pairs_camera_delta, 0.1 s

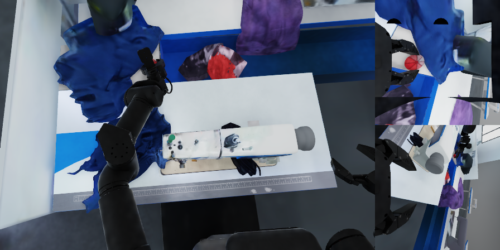R 571 93 796, -35 -59 73, 90 -44 7, 108. L -169 -285 1011, -26 -45 85, 91 -40 7, 54. Camera 948, 1 -21 -98

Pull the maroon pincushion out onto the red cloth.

L: position x=+2 y=+5 z=-1 rotation rx=-0.1 ry=+0.1 rz=-0.1 grip=-24
